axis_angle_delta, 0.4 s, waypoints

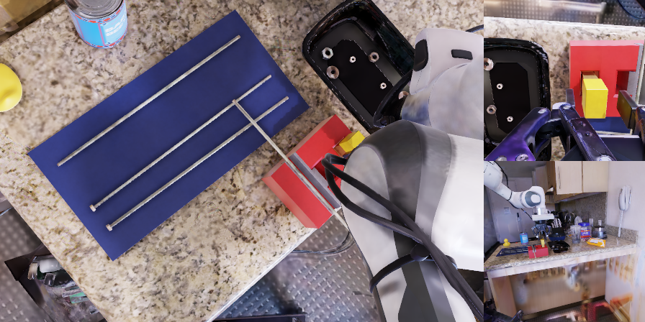R 537 -82 116, -1 0 -100, -66 75 0, 48. Camera 455 200 708, 10 -19 -98, -2 -98 19

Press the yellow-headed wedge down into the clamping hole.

position: 0.1 0.1 -1.5; rotation: 0.43 0.02 0.90 1.1; gripper: 4.8
